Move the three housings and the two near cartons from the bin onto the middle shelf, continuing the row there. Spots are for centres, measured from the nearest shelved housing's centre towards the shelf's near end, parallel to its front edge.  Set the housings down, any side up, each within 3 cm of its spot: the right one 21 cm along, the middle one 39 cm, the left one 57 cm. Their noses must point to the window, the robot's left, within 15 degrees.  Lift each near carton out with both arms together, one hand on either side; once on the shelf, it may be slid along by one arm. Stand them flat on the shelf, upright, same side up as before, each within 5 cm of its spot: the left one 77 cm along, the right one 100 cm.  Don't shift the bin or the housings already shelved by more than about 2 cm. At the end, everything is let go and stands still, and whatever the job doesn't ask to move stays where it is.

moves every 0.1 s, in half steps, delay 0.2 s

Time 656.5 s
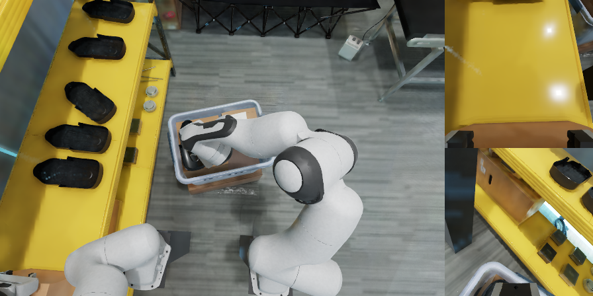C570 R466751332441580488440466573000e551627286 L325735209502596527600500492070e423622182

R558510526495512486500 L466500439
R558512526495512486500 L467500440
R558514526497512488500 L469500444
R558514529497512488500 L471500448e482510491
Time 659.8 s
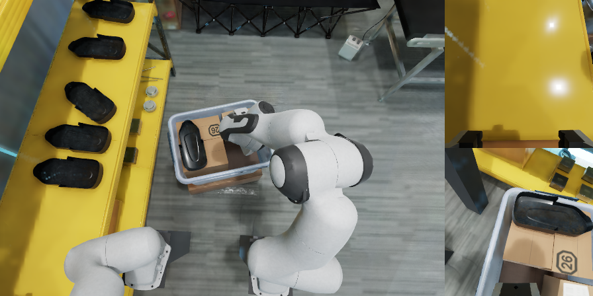C570 R516762354468595496462491592000e551626284 L320734197502597524600499495051e420623182

R561514526497512488500 L534492558497494500493e517470540
R560514527497512488500 L532492557496494499500e517472540
R560514527497512488500 L531492558494496501496
R561514528497512488500 L533490560496496502492
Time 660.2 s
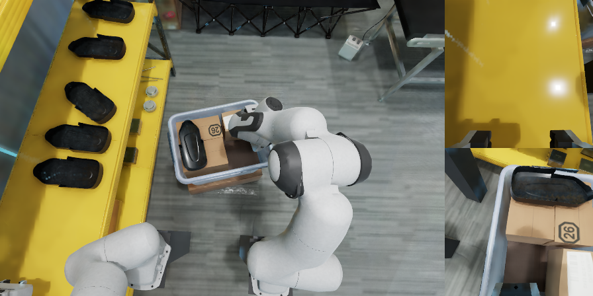C570 R529765359476597497471496596000e551628286 L327733209502598520600498498048e424618188

R560512527497512488500 L535492556496496502500
R532508514498506493500 L535490556496496502496
R506502505 L532488561494496501493
R494500498 L532488557496496502500
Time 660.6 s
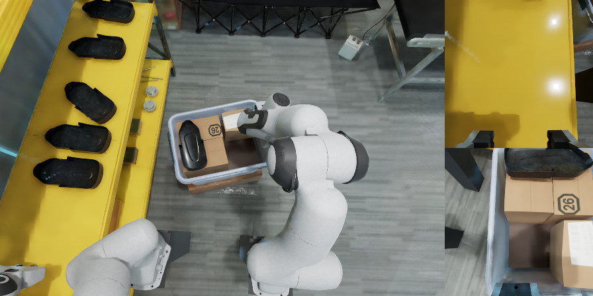C570 R541767364484599496478500597000e551630288 L334732221502599517600498500033e429615194

L532488557496496502500
L534486558496494502500
L532486557494496501500
L532486557494496501500
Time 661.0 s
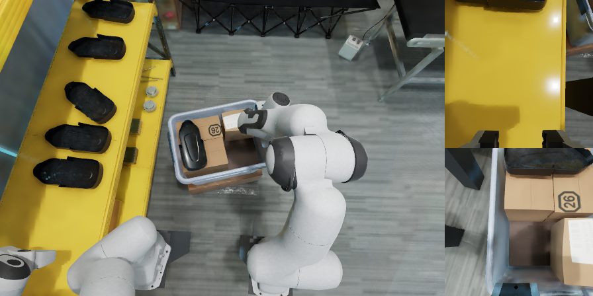C570 R540767364484599496477500597000e551631288 L341730233501599513600499503032e434614195

L532484557496496499500
L534486555497496500500
L531484556496494502500
L533482560494494501500
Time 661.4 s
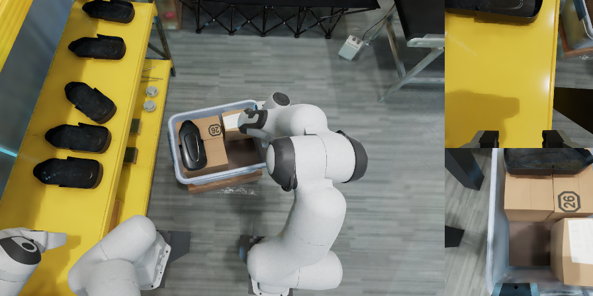C570 R540767364483599496478500597000e551630288 L348727245501600509600499506032e438615196

L534482558496496499500
L533482560496496499500
L532482557496496499500
L531482556494496501500e494506485
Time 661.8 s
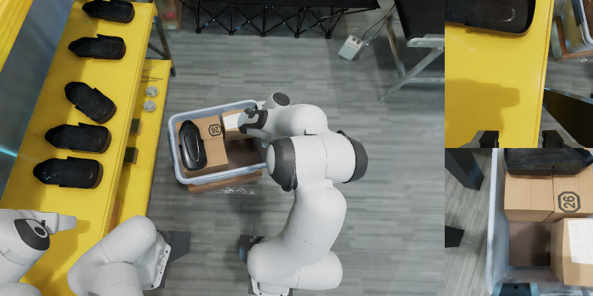C570 R540767364483599496478500597000e551630288 L355724256501600505600499509032e440615195

L518486536e492508484
L512490527
L512490524500498500500
L517490530
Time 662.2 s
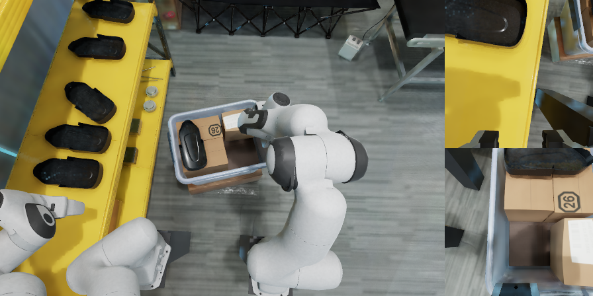C570 R540767364483599496478500597000e551630288 L360722264500600502599500511032e439616194

L514490528498498499500
L508492519
L507492518
L508494516500498500500
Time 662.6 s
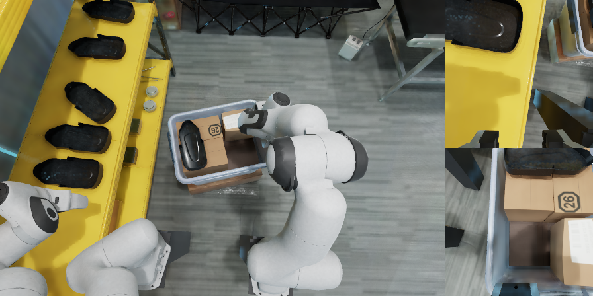C570 R540767364483599496478500597000e551630288 L363721269501600501599499512032e438616193

L508494516
L506494515e487504490
L506494515500498500500e486504489
L503494510
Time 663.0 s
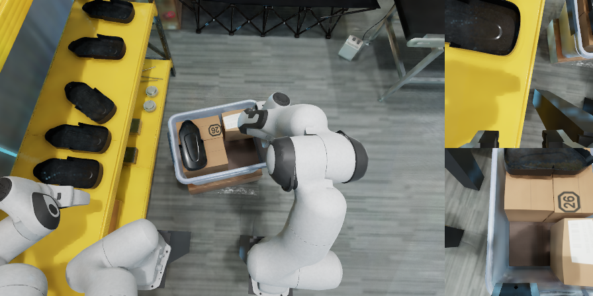C570 R540767364483599496478500597000e551630288 L364720271501600500599499513032e437616193

L499496504
hold
hold
hold
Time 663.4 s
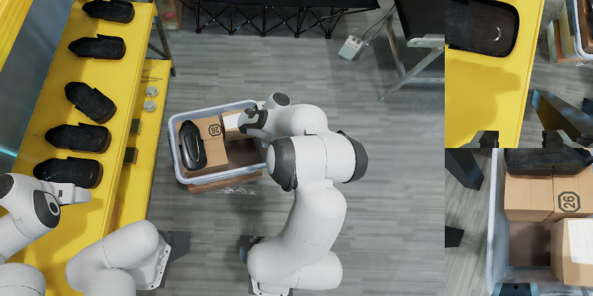C570 R540767364483599496478500597000e551630288 L364719273501600500599500513032e434615193

hold
L499498504e497500500
L503502510500500497500e487494508
L504506521500500493500e474486518
L507510530500498487500e459476534
L507512540496498485500e450470550
L510514550496496482500e445468564
L511518558496496482500e441468576
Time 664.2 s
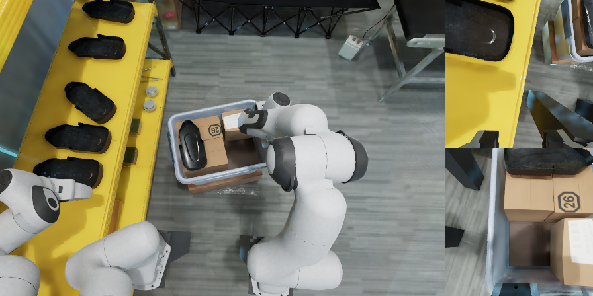C570 R540767364483599496478500597000e551630288 L366721278508600499599492514032e429612199

L513524565496494482500e441470591
L517530573493492482500e445474606
L523536582490492483500e450480623
L527540590489492484500e461488636
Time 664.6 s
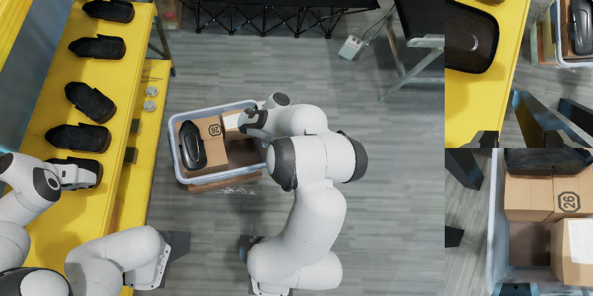C570 R540767364483599496478500597000e551630288 L370726290521598496596480520032e418607216

L532548594490492487500e477498643
L538554596490492493500e497508648
L545562599490492497500e516520652
L555570599491490498500e534534651
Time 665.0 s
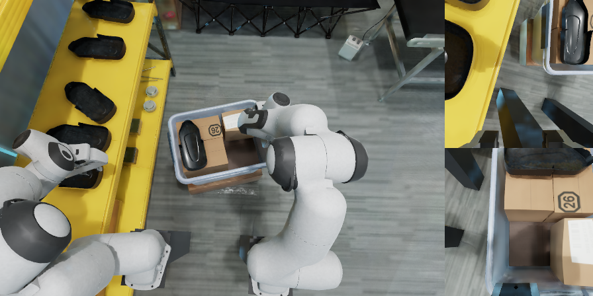C570 R540767364483599496478500597000e551630288 L377736309530595489593474527032e414606243

L560576600492490501500e555548649
L567584601492492507500e579562645
L575596597494496511500e596576635
L576594582499496512500e604584608
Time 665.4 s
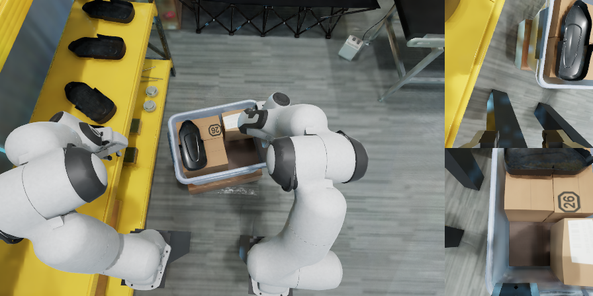C570 R540767364483599496478500597000e551630288 L390751329529594485591478534032e423615271

L579590575502496511500e610588583
L581594566502498514500e619598567
L581600556504502515500e623608550
L582598547508504516500e620610527
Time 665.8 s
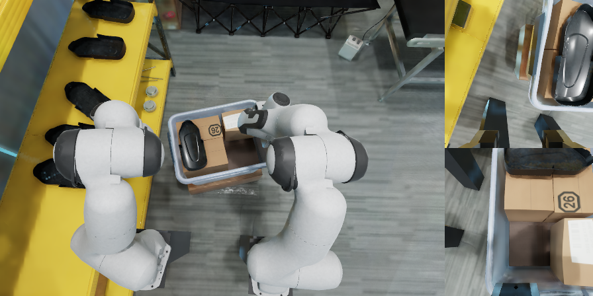C570 R540767364483599496478500597000e551630288 L407770345520597484592486536032e445633291

L578592539509504514500e611608509
L572586531510504513500e601604496
L565582524510506510500e589602485
L561578516511506508500e578596476
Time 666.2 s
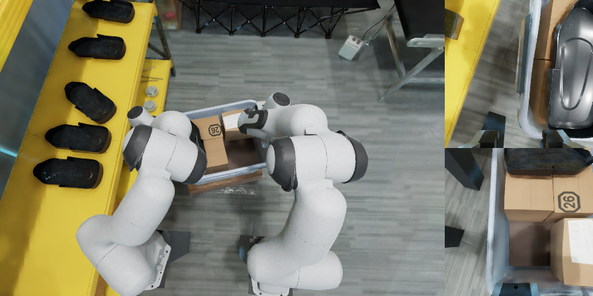C570 R540767364483599496478500597000e551630288 L424790353509599489594495532032e468654294

L554570511511506508500e567588471
L547560508511506508500e556576469
L538550503508504506500e543564470
L527540500506504505500e531552476
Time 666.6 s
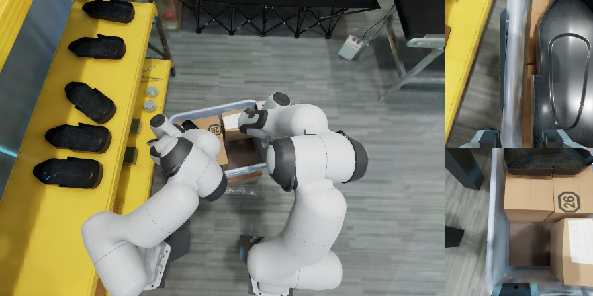C570 R540767364483599496478500597000e551630288 L436804355503600496596499527032e482671290

L517528500505502504500e522538481
L509516502e511522488
L502508501e502510497
L497504500
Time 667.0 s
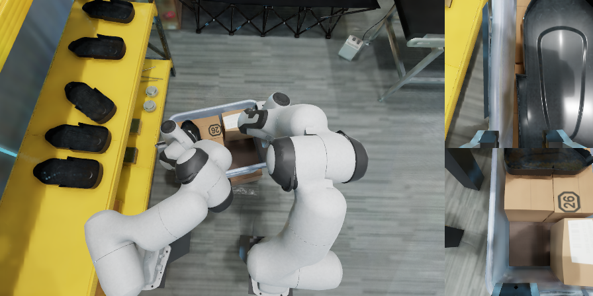C570 R540767364483599496478500597000e551630288 L441810355500600500597500525032e488680286

L498504499
L500504497
L500504497
L498504499
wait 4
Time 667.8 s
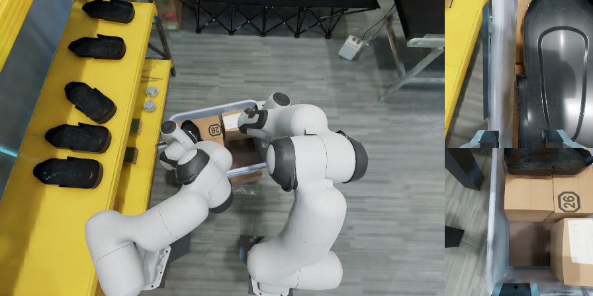C570 R540767364483599496478500597000e551630288 L441811355500600500597500526032e488682286

hold
L500530497
L501558496
L498554499502498501500
L498540503
L502528504
L500536500
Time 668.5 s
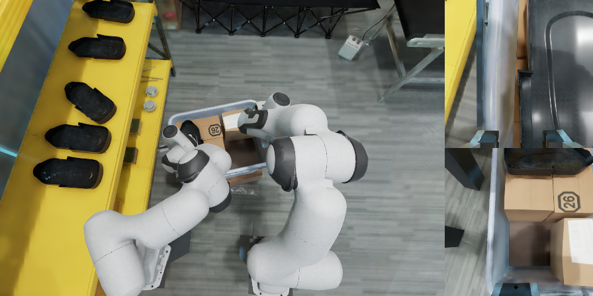C570 R540767364483599496478500597000e551630288 L441820355500600500596500527032e486689287

L499526502
L500514503e486502515
L502512504e484496518
L499518502
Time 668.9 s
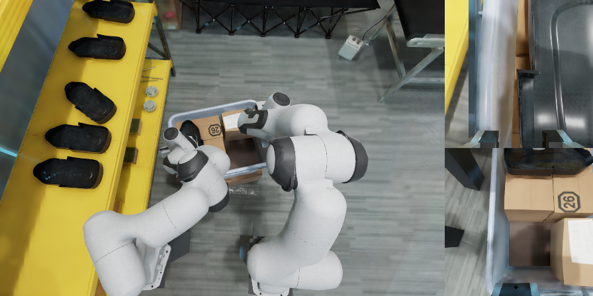C570 R540767364483599496478500597000e551630288 L441826355500600500596500527032e485693288

L499516502
L501514498
L503514500
L500514503e488502513
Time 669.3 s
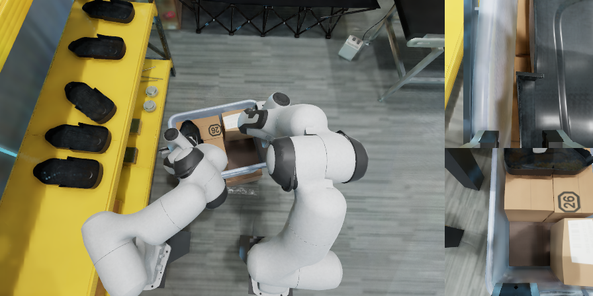C570 R540767364483599496478500597000e551630288 L441829354500600500596500527032e483694291

L499510502e485496516
L499504502500500500468
L499496502500500500468
L501496498500502500484
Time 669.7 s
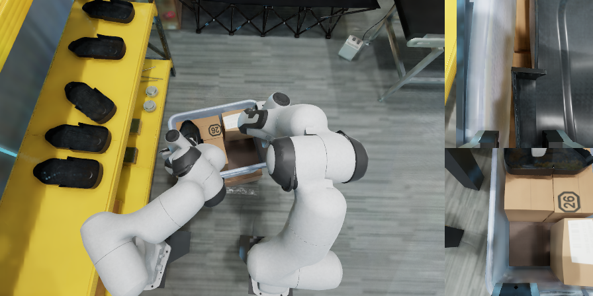C570 R540767364483599496478500597000e551630288 L441832355500600500596500527016e481695292

L501500498500502500494
L500502497500500500495
L500502497500500500495
hold
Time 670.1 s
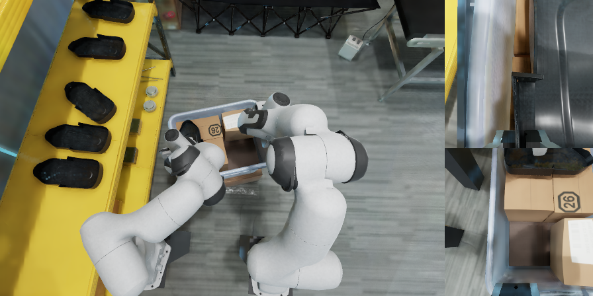C570 R540767364483599496478500597000e551630288 L441831355501600500596499527006e481694293

hold
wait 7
L501472496
L501442496
L501410496
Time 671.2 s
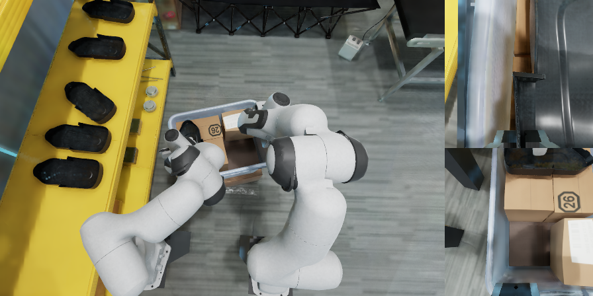C570 R540767364483599496478500597000e551630288 L441830355501600501596499527004e481691292

L500400497
L479400482497498500500
L460400467
L439410452497494500497
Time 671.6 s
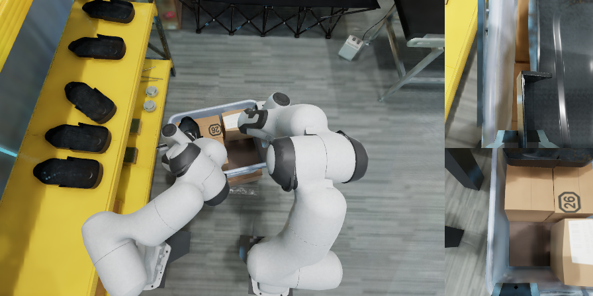C570 R540767364483599496478500597000e551630288 L440812355501600501596499528004e483677290

L432418447500492500497
L426428442500492500497
L429426444500492500497
L432424447500492500497
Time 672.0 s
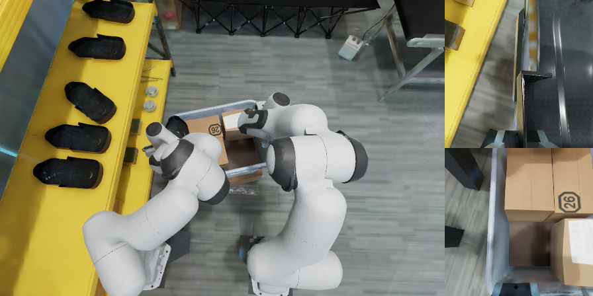C570 R540767364483599496478500597000e551630288 L425795345500600500594500533004e481662287

L431422445500492500497
L429424444498492499497
L429424444500492497497
L431426445500492497497
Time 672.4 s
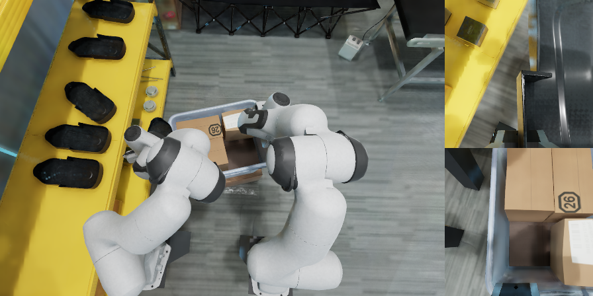C570 R540767364483599496478500597000e551630288 L410780334499600500592500540004e476649285

L432426444500492500497
L432426444498492499497
L432426447498492499497
L431426445498492499497
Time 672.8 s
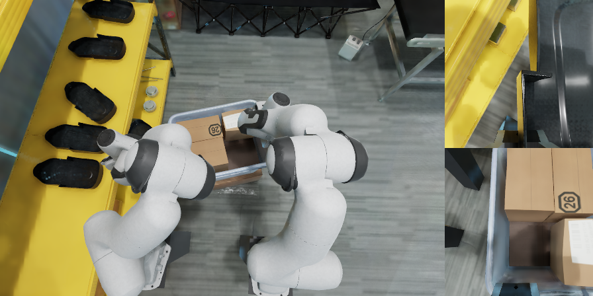C570 R540767364483599496478500597000e551630288 L394765323500600500589500546004e469637281

L431426445500492500497
L434426445500492497497
L434426445500492497497
L431428445500492497497
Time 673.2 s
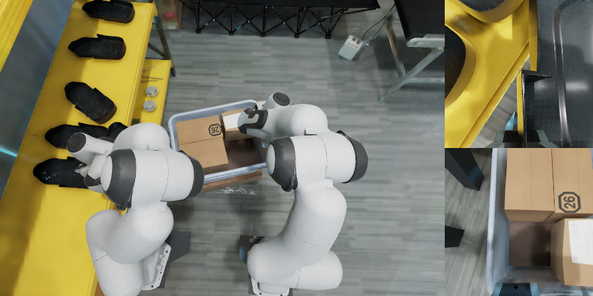C570 R540767364483599496478500597000e551630288 L378750312499600500585500552004e464628276

L432430444500494500497
L462458467
L494486491
L512504504
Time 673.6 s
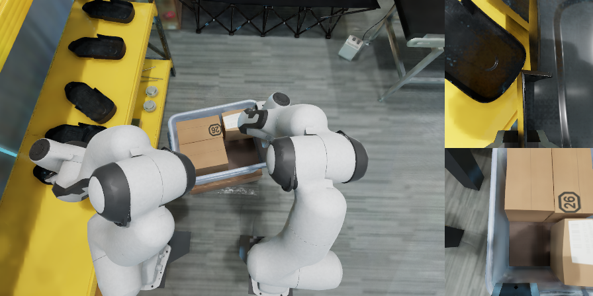C570 R540767364483599496478500597000e551630288 L364736302500600501583500556004e461624273

hold
L501502496
hold
hold
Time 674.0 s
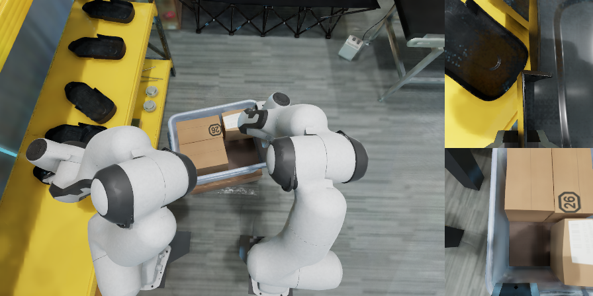C570 R540767364483599496478500597000e551630288 L366737303500600500583500556004e462624273

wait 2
R488520503 L485508476500486500497
R475540504 L469514452500472500497
R477540508 L471514456498478499497
R478538509 L473514462500478497497
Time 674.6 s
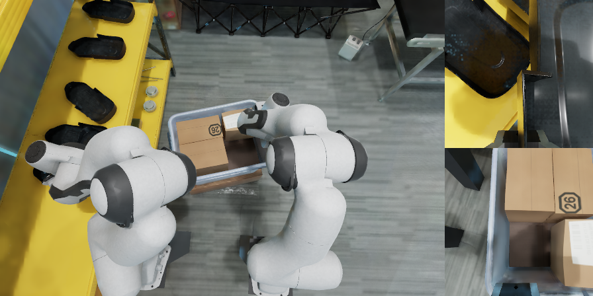C570 R538770364483599496477500597000e551632290 L363738298500600500577500564004e460624274

R480534510 L473514460500472500497
R481534506 L472514457500478500497
R477540508 L473514460500480500497
R477540508 L470516460500474500497
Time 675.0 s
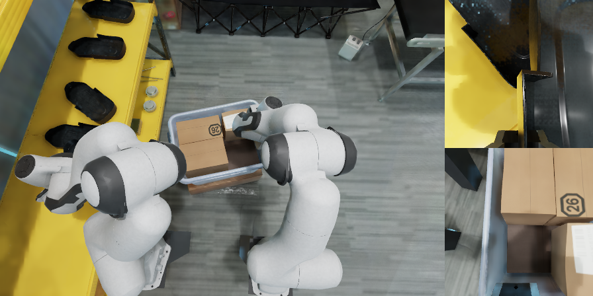C570 R533778365483599496477500597000e549638294 L357741288500600500565500576004e454625279

R481534508 L473514460500478500497
R478538509 L473514460500478500497e467510528
R478538509 L470514460500472500497e464512531
R480534507 L473514460498478499497
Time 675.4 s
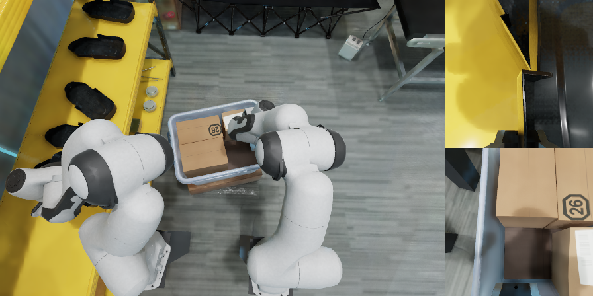C570 R530785365483599496477500597000e547644298 L352743281500600501551499586004e447625284

R478540506 L470514460500480497497
R478540509 L468516459500474500497
R480534510 L474516461500478500497
R478538509 L472514461500478500497
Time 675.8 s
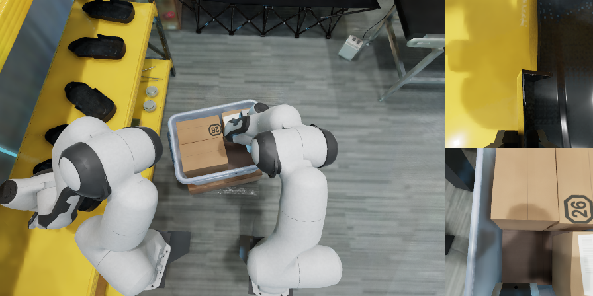C570 R525792366483599496477500597000e544650301 L346746271500600500533500594004e440627288

R477540508 L468514459500472500497
R481536506 L473514460498480499497
R480540507 L470514460500480500497
R478538509 L468516459500472500497
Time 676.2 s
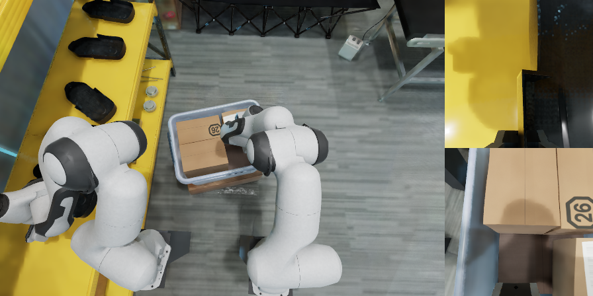C570 R520800367483598496477500597000e542657304 L340749261500600500517500599004e429629292

R481534508 L474516461498478499497e458526523
R477542508 L475526474501488498497e453528522
R476544509 L478538486500492500497
R470556510 L482558484
